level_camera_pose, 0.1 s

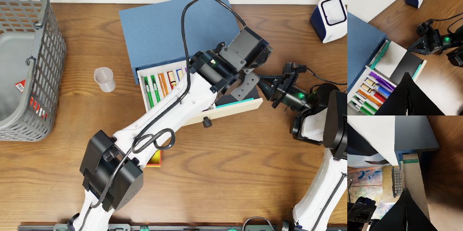R 240 800 398, -84 2 55, 0 100 -4, 0. L 166 694 346, 39 84 39, 71 0 -70, 0. Camera 898, 0 94 33, 100 0 0
R560700349416502555500600496000 L541673337539584539571500430000

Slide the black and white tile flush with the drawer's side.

R562698351416502554500600497000
